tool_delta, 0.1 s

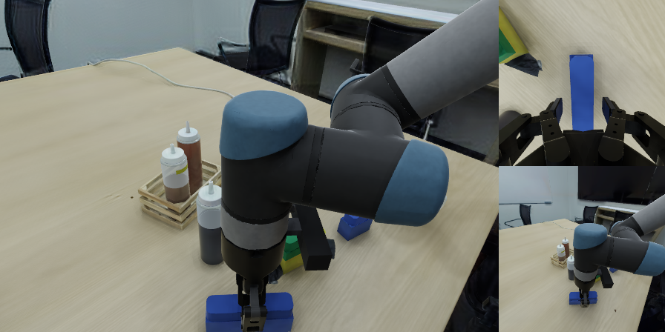R 16 413 249, -1 100 0, 7 0 -100, 53. Camera 473, 2 58 82, 100 -4 0

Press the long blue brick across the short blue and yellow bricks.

R501500517500500500501
